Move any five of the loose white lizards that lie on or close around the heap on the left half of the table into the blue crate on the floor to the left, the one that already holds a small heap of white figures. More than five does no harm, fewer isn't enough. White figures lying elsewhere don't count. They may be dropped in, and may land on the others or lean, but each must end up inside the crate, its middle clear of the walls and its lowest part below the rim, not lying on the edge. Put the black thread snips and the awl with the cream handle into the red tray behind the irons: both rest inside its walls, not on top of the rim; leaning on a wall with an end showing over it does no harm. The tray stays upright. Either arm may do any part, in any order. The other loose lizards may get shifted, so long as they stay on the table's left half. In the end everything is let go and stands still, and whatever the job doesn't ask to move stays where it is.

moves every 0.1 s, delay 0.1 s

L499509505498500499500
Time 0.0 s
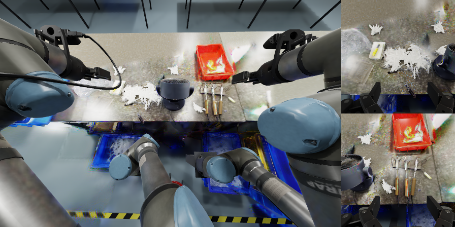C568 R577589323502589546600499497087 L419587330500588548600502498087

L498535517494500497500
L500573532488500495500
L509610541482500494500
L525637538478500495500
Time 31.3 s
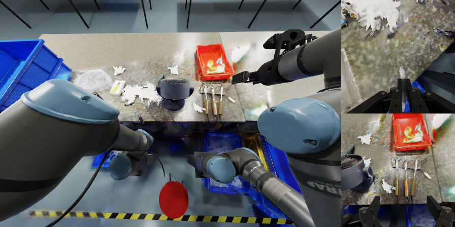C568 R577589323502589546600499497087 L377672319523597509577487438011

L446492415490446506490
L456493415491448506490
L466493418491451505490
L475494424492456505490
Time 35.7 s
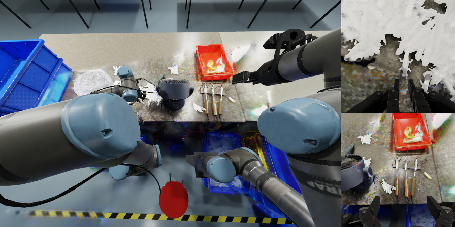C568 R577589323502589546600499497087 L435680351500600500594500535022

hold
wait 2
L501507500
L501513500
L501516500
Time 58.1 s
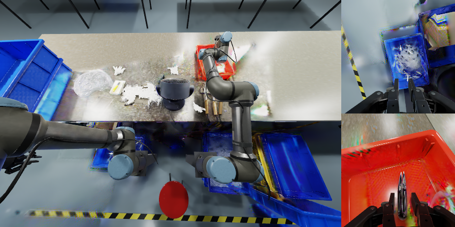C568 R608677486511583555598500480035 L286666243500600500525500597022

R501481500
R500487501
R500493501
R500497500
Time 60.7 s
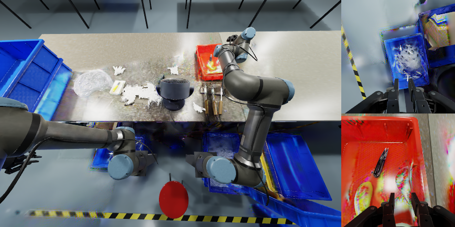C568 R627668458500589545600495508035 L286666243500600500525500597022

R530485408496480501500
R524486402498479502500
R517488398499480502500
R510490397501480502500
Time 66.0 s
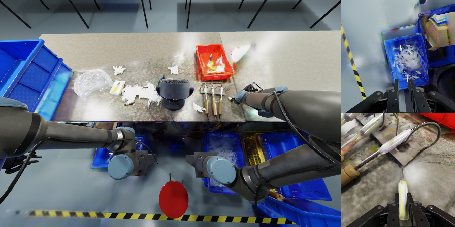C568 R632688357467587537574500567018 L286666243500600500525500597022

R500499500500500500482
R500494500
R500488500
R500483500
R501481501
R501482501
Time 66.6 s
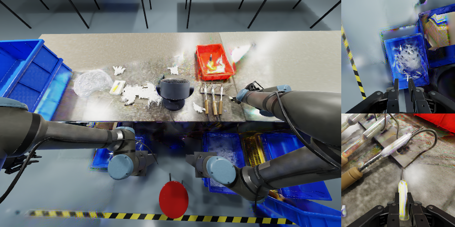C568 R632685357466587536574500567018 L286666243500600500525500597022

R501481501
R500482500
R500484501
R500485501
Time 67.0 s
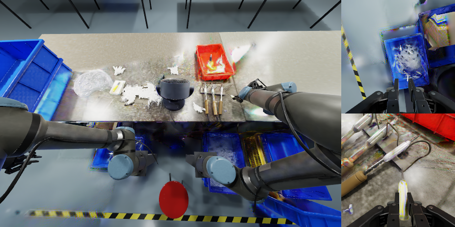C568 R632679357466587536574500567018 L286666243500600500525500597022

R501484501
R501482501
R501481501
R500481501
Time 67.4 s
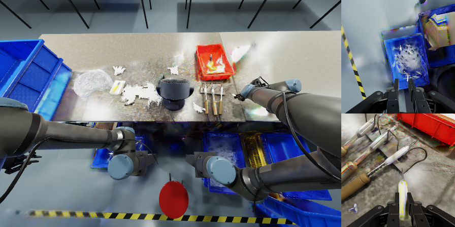C568 R632674357466587536574500567018 L286666243500600500525500597022

R500485500
R500485500
R501484501
R501481501
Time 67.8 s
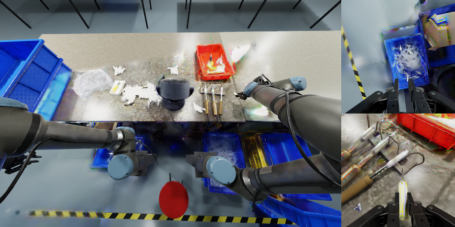C568 R632669357466587536574500567018 L286666243500600500525500597022

R501482501
R500482500
R500484501
R500490500
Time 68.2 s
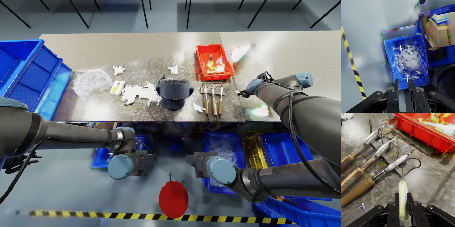C568 R632663357466587536574500567018 L286666243500600500525500597022

R501496501
hold
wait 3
R501499504
R503499514499501500490
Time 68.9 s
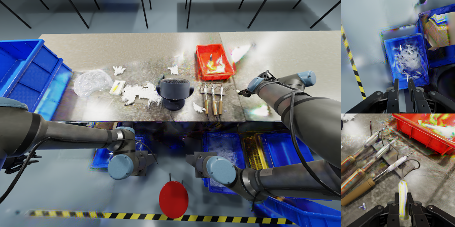C568 R632661357467587537574500567018 L286666243500600500525500597022

R505499530498503500490
R507499547497506499490
R508499563497508498490
R506500576497509498490
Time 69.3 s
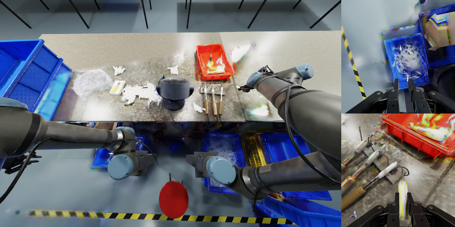C568 R635660369469588536577501564018 L286666243500600500525500597022

R503502587497511498490
R497503594497512498490
R492505600497514497490
R484507603498514497490
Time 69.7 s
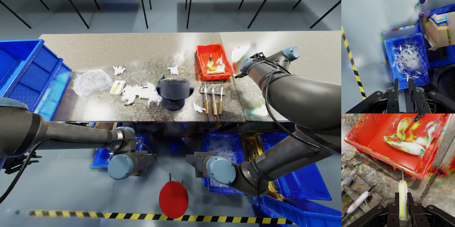C568 R636660401477590537585501552018 L286666243500600500525500597022

R476510604499516498490
R468512602500516499490
R462514597501516499490
R456516590502516499490
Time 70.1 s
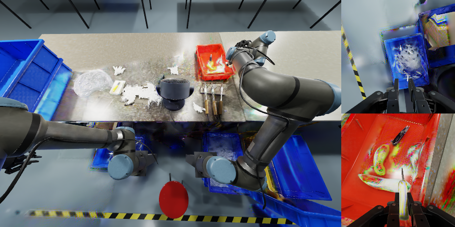C568 R627663439486591540594499535018 L286666243500600500525500597022

R452517581502515500490
R450516571503515501490
R450515561503513501490
R452515550504513501490
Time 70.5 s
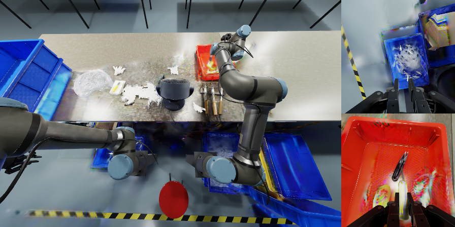C568 R611669468494589545599498516018 L286666243500600500525500597022

R456514541503511502490
R463512530503509502490
R472509521502506502490
R483507512501504501490
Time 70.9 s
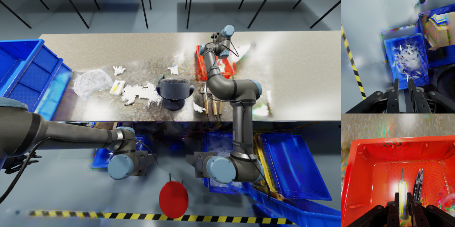C568 R596673482499587549600500503018 L286666243500600500525500597022

R492503506
R497502501
hold
hold
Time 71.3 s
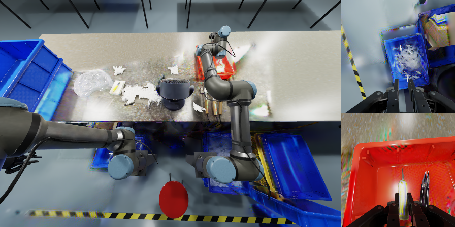C568 R593674484499587549600500500018 L286666243500600500525500597022

hold
hold
R500505500
R501511500
R501516500
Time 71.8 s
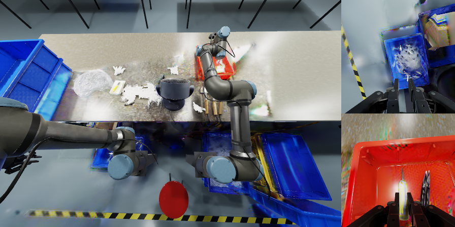C568 R593675484499587550600500500018 L286666243500600500525500597022

R501518500
R501521500
R501518500
R501518499
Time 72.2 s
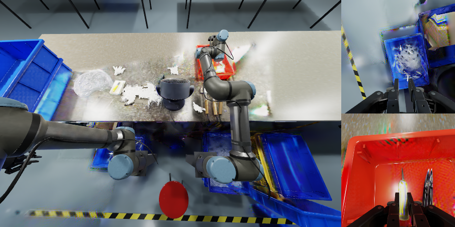C568 R593680485499587550600500500018 L286666243500600500525500597022

R501516499
R501514499
R501511500
R501509500
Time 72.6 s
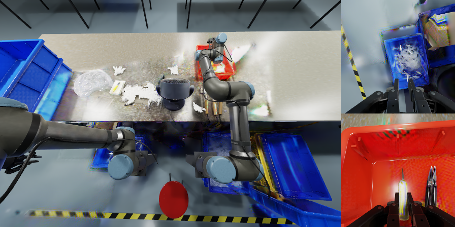C568 R593684485499587550600500500018 L286666243500600500525500597022

R501508499500500500514
R501504500500500500513
R501503499500500500513
R501499500500500500506
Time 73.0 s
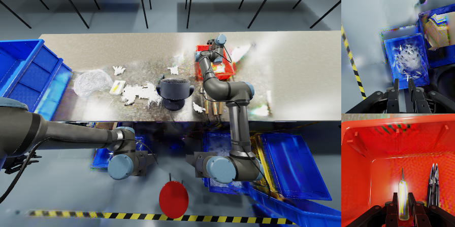C568 R593686485499587550600500500027 L286666243500600500525500597022

R501498499
R501488500
R501487500
R501486500
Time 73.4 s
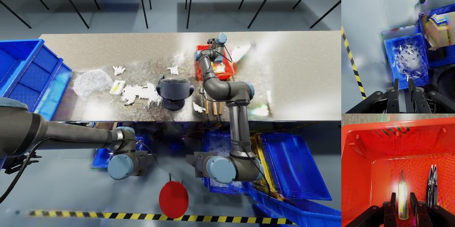C568 R593685484500587550600500500030 L286666243500600500525500597022

R501485500
R500482500
R500484500
R500491501
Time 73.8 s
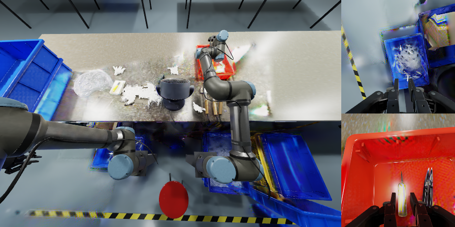C568 R593680484500587550600500500030 L286666243500600500525500597022

R500496500
hold
R500503499
hold
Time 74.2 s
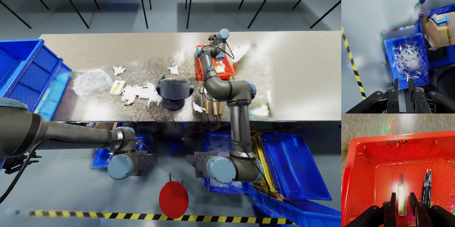C568 R593678484500587549600500500030 L286666243500600500525500597022

hold
hold
hold
R500495497
R499480490
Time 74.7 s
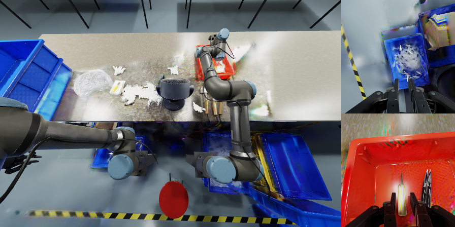C568 R593678484500587550600500500030 L286666243500600500525500597022

R498459479
R496443468
R496441461
R496450461
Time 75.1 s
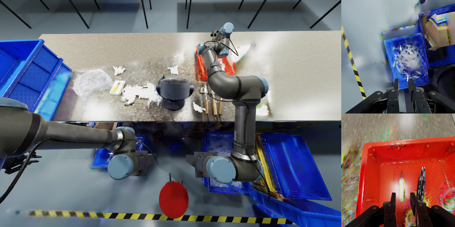C568 R592664476499587549600500500030 L286666243500600500525500597022

R498466472
R498484486
R500495497
hold
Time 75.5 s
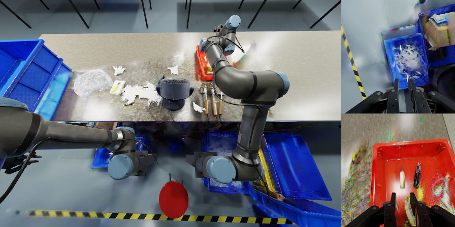C568 R591653467499587549600500500030 L286666243500600500525500597022

hold
hold
hold
hold
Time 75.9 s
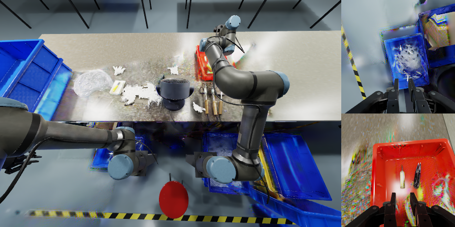C568 R591653467499587549600500500030 L286666243500600500525500597022

hold
hold
hold
hold
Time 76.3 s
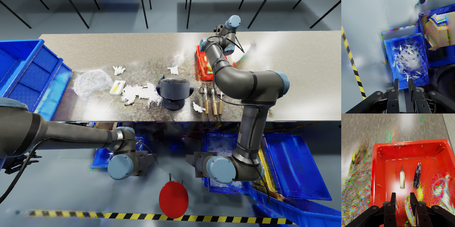C568 R591653467499587550600500500030 L286666243500600500525500597022

hold
hold
hold
hold
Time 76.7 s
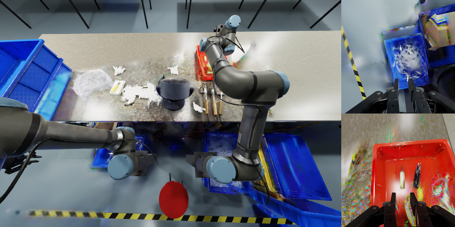C568 R591653467499587550600500500030 L286666243500600500525500597022

done
